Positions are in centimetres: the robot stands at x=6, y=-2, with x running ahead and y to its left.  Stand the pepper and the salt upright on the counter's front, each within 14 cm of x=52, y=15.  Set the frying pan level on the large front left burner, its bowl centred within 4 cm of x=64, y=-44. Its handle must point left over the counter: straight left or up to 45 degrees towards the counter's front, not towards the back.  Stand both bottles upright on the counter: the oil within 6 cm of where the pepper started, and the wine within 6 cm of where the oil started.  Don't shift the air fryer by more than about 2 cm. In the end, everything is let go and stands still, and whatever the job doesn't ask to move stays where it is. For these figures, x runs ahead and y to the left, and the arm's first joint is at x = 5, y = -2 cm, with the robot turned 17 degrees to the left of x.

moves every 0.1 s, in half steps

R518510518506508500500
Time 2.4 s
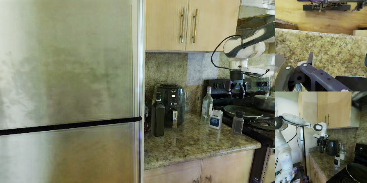C513 R640559450496598481406490467088e645479343

R536518535515516502500
R553528553521526502500
R566534562526532503500
R571536562525534501500
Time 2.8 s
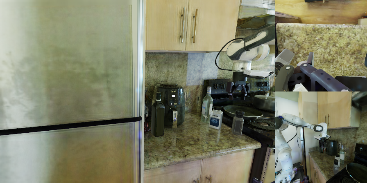C513 R646562456494599489404492474088e645479343

R569538563527536500500
R565536564527536500500
R563536565527536500500
R563536565527536498500
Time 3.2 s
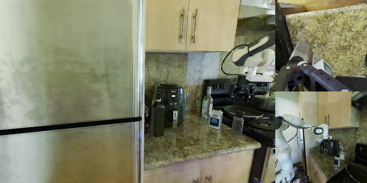C513 R657567466495600505401495491088e646479345

R564536567529536498500
R566536566528536496500
R565536564528536496500
R549526546518526497500
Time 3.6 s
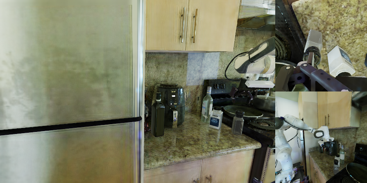C513 R666572476499598519400497506088e645479348

R546522541518524497500
R543518539515522495500
R543516539517522495500
R536514529513518496500
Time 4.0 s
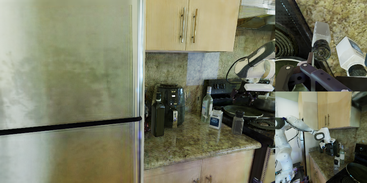C513 R671575481502597526401498516088e645480352

R535514525511516495500
R532512522509514495500
R531510520509514495500
R530510516507512494500
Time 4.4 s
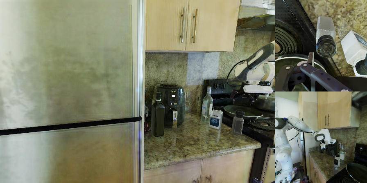C513 R674577484505595529402498522088e645480354

R527508515507510494500
R527508515507510494500
R525506515507510496500
R525506513507510496500
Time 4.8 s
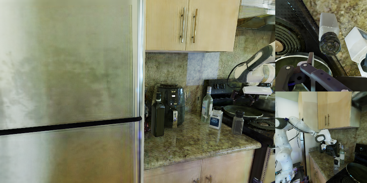C513 R676578486507595531403499525088e645480356

R521504508505506496500
R516502506503504497500
R513500502503504497500
R513500502
R513500502
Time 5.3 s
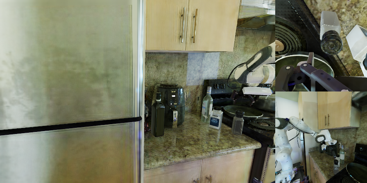C513 R677578487508594532404499526088e645480357

R513500500
R510500499
R506500500
hold
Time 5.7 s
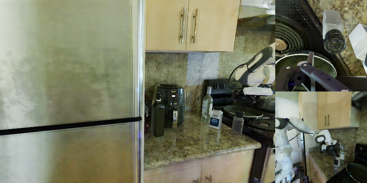C513 R679578487509594533404500528088e645480357

hold
hold
hold
R498528507
R498556515
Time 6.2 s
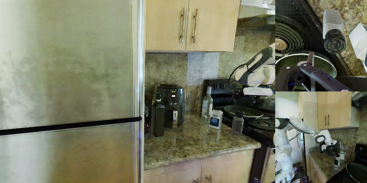C513 R679579487509594533404500528088e645480357

R501580523
R501596531
R502596535
R505586536
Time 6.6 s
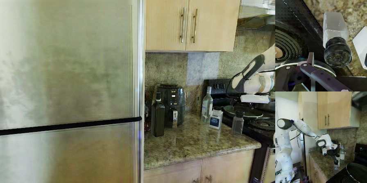C513 R679591489510594533404500530088e644481365

R503568532
R504538526
R502514522
R501496518
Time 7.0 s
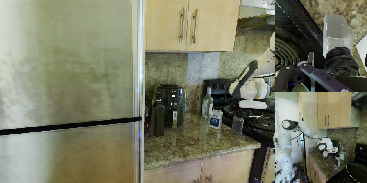C513 R680600492511594532405500530088e643484373

R499490517
R498490515500494500460
R498490513500494500460
R498494509500496500460
